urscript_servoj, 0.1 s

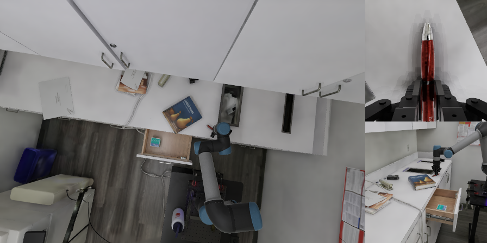R joints -346 -108 -106 -57 90 132, 571 3 22, 0 0 -100, -88 48 0, 12. Camera 479 235 1349, 9 1 -100, 13 -99 0
servoj([-6.0426, -1.8768, -1.8480, -0.9903, 1.5730, 2.3081])
rq_move(220)

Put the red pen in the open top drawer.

servoj([-6.0426, -1.8739, -1.8461, -0.9964, 1.5730, 2.3080])
rq_move(254)
